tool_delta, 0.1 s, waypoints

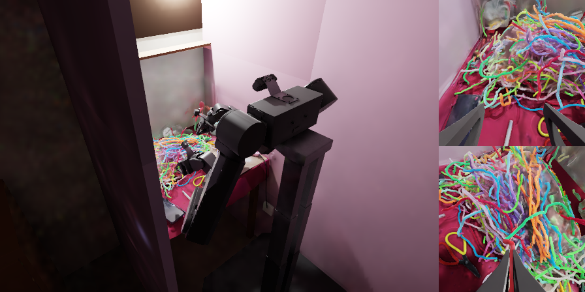R -114 755 1226, -68 72 -15, -24 -2 97, 4. L -171 773 976, -68 54 50, 61 2 79, 69. Camera 944, 0 56 83, 100 0 0

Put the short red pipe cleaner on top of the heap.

R529502531505500498496 L500499500499499500502
